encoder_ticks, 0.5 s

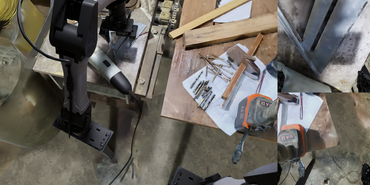R joints -41 90 110 -89 -17 -37, 273 -394 302, 44 2 -90, -1 -100 -2, 94. L joints 7 118 92 -72 2 -12, 353 270 61, -14 -4 -99, 32 -95 0, 87. Camera -70 -31 801, 33 17 -93, 46 -89 0
1582,3077,3300,1030,1850,1625,94,2129,3389,3095,1226,2067,1913,87

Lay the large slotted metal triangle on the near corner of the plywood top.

1582,3077,3300,1030,1850,1625,94,2138,3436,3085,1242,2074,1917,88
